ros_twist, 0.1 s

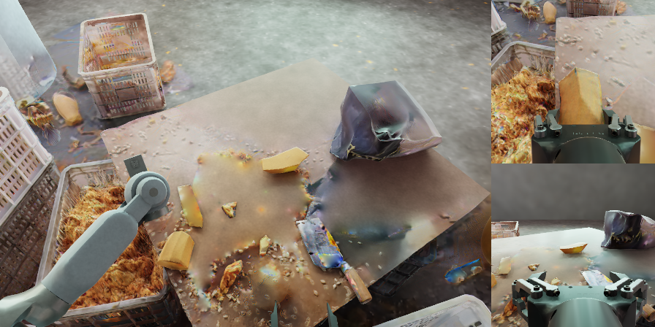R 426 -202 166, 96 16 -23, 17 -99 1, 102. L 701 284 52, 50 42 -75, 63 -77 -1, 67. Camera 187 -134 866, 63 13 -76, 20 -98 0

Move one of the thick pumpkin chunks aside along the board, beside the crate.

right_twist: {linear: {x: 0.000, y: 0.000, z: 0.000}, angular: {x: 0.00, y: 0.00, z: 0.00}}
right_gripper: {position: 0.102}
left_twist: {linear: {x: 0.149, y: -0.023, z: 0.001}, angular: {x: -0.11, y: 0.05, z: -0.31}}
left_gripper: {position: 0.027}
